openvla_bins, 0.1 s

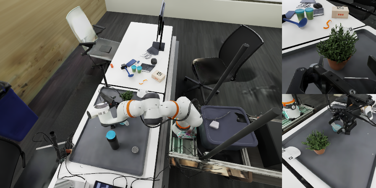R -206 50 1328, 56 -33 76, 78 50 -36, 88. Camera 1258, 1 -60 -80

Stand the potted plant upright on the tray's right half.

done
